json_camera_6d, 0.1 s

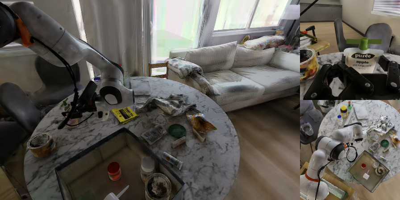R -413 44 728, -98 17 10, -2 -60 80, 75. Camera 556, 1 -82 -57
{"arm": {"position": [-0.413, 0.044, 0.728], "rotation": [-0.192, -0.780, -0.596, -0.024, -0.603, 0.797], "gripper": 0.075}}

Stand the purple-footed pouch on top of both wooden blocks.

{"arm": {"position": [-0.411, 0.049, 0.730], "rotation": [-0.195, -0.799, -0.569, -0.040, -0.573, 0.819], "gripper": 0.035}}
